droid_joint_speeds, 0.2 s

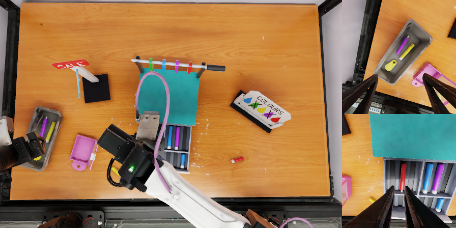R joints 56 125 110 -68 10 60, 270 55 97, 19 -1 -98, -7 -100 -1, 18. L joints 22 80 58 -56 0 0, 252 411 115, 18 8 -98, 38 -92 0, 88. Camera 298 -3 755, 8 -2 -100, 0 -100 2

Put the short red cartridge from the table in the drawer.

[-0.28, -0.29, -0.39, 0.07, -0.07, 0.23, 0.80, 0.00, 0.00, 0.00, 0.00, 0.00, 0.00, 0.00]
